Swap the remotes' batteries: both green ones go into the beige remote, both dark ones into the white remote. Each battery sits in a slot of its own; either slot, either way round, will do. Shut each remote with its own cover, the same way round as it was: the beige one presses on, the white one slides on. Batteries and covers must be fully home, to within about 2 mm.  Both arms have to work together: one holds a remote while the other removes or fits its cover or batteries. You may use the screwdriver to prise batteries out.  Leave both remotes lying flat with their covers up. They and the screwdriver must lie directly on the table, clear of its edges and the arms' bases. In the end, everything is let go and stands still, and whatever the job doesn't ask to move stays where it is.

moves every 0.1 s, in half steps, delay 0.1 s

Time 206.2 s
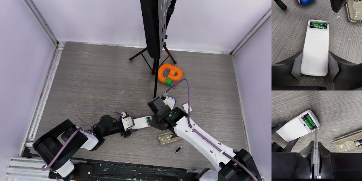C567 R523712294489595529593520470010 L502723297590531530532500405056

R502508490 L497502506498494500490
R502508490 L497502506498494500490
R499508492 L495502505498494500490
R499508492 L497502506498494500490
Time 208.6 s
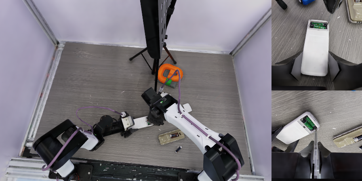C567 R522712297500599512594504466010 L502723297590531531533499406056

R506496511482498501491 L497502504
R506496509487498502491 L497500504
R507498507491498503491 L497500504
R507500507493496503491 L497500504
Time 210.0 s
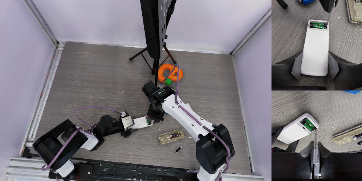C567 R522712299499600501594501466010 L502723297590531531533498406056

R504498503 L497500504
R504498503 L497500504
L497500504
L497500504
L497500504
L497500504
L497500504
R504498501 L497500504
R506498503 L497500504
R506498503 L497500504
R508498501 L497500504
R506498501 L497500504
R506498501 L497500504
R506500501 L497500504
R506502501 L497500504
R506504501 L497500504
R506504501 L497500504
R505502497510498502491 L497500504
R503502492516498503491 L497500504
R504504489524498504491 L497500504
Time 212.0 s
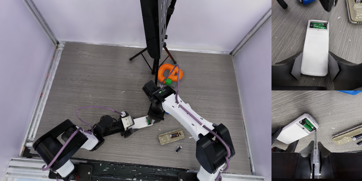C567 R523712299499600501594502466010 L502723297590531531534498406056

R504504489528498505491 L497500504
R504504487530498503491 L497500504
R504504487530500501491 L497500504
R504506487530502501491 L497500504
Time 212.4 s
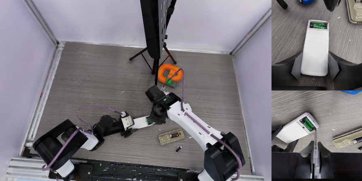C567 R524712298494599512594510468010 L502723297590531531533498406056

R504506487528502501491 L497500504
R504506489520502500491 L497502504
R503506492513504498491 L497502504
R501506492507504497491 L497502504
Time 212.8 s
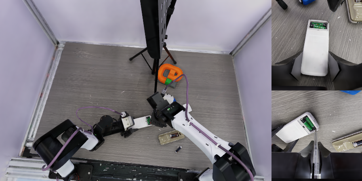C567 R524712296492597524594515471010 L502723297590531531533499406056

R501506492507504497491 L497502504
R501506492505504497491 L497502504
R501506492505504497491 L497502504
R501506492 L497502504
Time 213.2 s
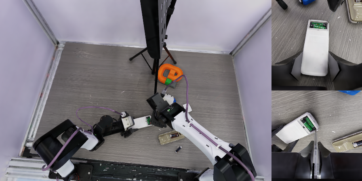C567 R524712296492596525594515470010 L502723297590531531533499406056

R501506492 L497502504
R501506492 L497502504
R501506492 L497500504
R501508492 L497500504
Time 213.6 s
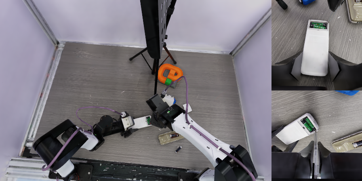C567 R524712296493596528594515470010 L502723297590531531533499406056

R501506492 L497500504
R501506492 L497502504
R501506492 L497502504
R501508492 L497502504
R502508490 L497502504
R502508488 L497502504
R502508486 L497502504
R502508486 L497502504
R503508484 L497502504
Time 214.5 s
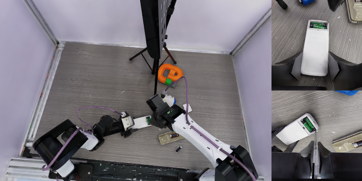C567 R524712296493596529594516469010 L502723297590531531533499406056

R503510482 L497500504
R503508482 L497500504
R503510482494498499491 L497500504
R503508484494498499491 L497502504
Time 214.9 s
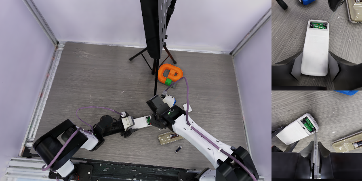C567 R524712296493595529594516469010 L502723297590531531533499406056

R503510482492498499491 L497502504
R503508484492498499491 L497502504
R503508484492498499491 L497502504
R503510484492498499491 L497502504
R503510482492498499491 L497502504
R503508484492498499491 L497502504
R503508484492498499491 L497500504
R503508484492498499491 L497500504
R503508484492498499491 L497502504
R503508484492498499491 L497502504
R503510484492498499491 L497500504
R503508484492498499491 L497502504
R503508484492498499491 L496506499500498498490
R503508484492498499491 L495510495501500496490
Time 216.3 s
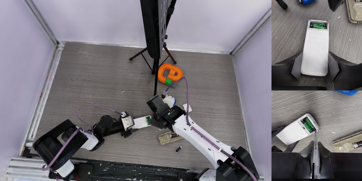C567 R524712296493595530594517469010 L502723297590531531533499406056

R503508484492498499491 L493516493500500500490
R502506486492498499491 L491520492497500504490
R504504489492498499491 L493522493495500507490
R504502491492500499491 L491522492495500507490
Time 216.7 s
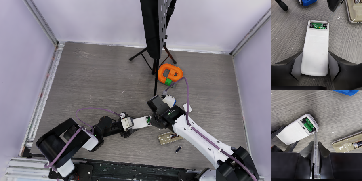C567 R524712296493595530594517469010 L502723297590529532533500406056

R503500492492500499491 L491520492495500507490
R503500492492500499491 L491520492495500507490
R504496491492500499491 L491522492495500507490
R504494489492500499491 L491522492495500507490
R502492486492498499491 L491520492495500507490
R501490484492498499491 L491520492495500507490
R501488484494498499491 L491522492495500507490
R501486482494498499491 L491522492495500507490
R502484480494498499491 L491522492495500507490
R502482480492498499491 L491520492495500507490
R504482480492498501491 L491520492495500507490
R504482480492498501491 L491522492495500507490
R502482480492498501491 L491522492495500507490
R502482480492498501491 L491520492495500507490
R502482480492498501491 L491520492495500507490
R502482480492498501491 L491520492495500507490
R502482480494498501491 L491522492495500507490
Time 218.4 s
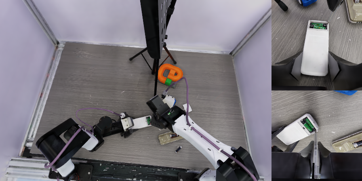C567 R524711296494595530594516469010 L502723297591529531532501405056

R501484484494496501491 L491522494495498507490
R500486488 L488522498495496507490
R497488491 L488520500495496507490
R497492495 L487522502495494507490
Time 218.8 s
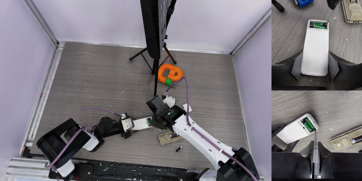C567 R525710295495596527594514468010 L503723295591528529530500405056

R494492497 L485522503495494507490
R494494499 L485522503496492509490
R494496501 L485522505496492509490
R494500501 L485522505496492509490
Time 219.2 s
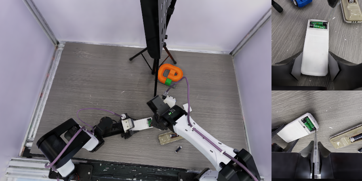C567 R525709294495596527594514469010 L503723295592528528529500404055

R493506503 L485520505497492508490
R491512503 L485520505497492508490
R491512505 L485520505497492508490
R491512503 L485520505497492508490
R497502504500502502491 L485520505497492508490
R506492503 L485520505497492508490
R506478503 L485520505496492509490
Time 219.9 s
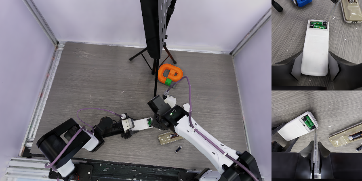C567 R526708294494596527594514470010 L503723295592528528529499404055

R504464503 L485520505496492509490
R508444510514494500491 L485520505497492508490
R516430515526486503491 L485520505499494508490
R533430530540480505491 L485520505498494510490
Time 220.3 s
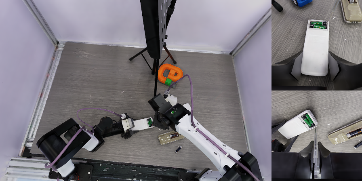C567 R526705293494596526595514471010 L503723295592529528530499404055

R551432546550476505491 L485520505498494510490
R569456557552474503491 L485520505499494508490
R572478566553472499491 L485520505499494508490
R567490571555470502491 L485520505499494508490
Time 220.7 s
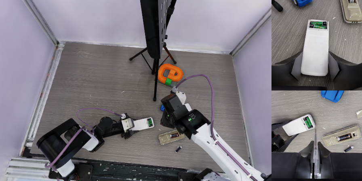C567 R535695296487590542596522484010 L503723295592529528530499404055

R558490575558466504491 L485520505499494508490
R553488577560462507491 L485520505499494508490
R549482580564462507491 L487520506499494508490
R544482583566460508491 L485520505499494508490
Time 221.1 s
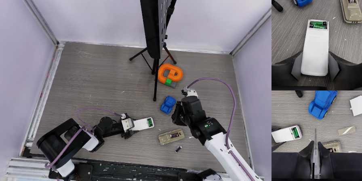C567 R548698303482581556597523499010 L503723295592529528530499404055

R542484583568458508491 L485520505497494508490
R542482583568458508491 L485520505499494508490
R543480581570456508491 L485520505499494508490
R541476580572456509491 L487520506499494508490
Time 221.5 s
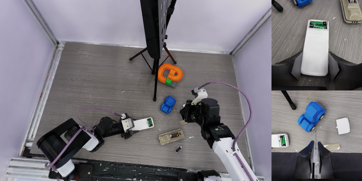C567 R559701310471567569596524516010 L503723295592529528530499404055

R539482578570454506491 L485520505499494508490
R538490574570454504491 L485520505498494510490
R538490570570454504491 L485520505499494508490
R539488566573454503491 L485520505499494508490
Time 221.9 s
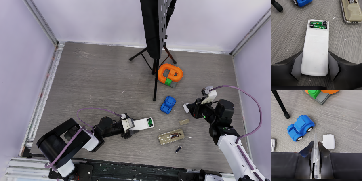C567 R569705319459549577591523534010 L503723295592529528530499404055

R540484562575454501491 L485520505499494508490
R538486558575454501491 L487520506499494508490
R540488552575454499491 L485520505499494508490
R543490552565464497491 L485520505499494508490
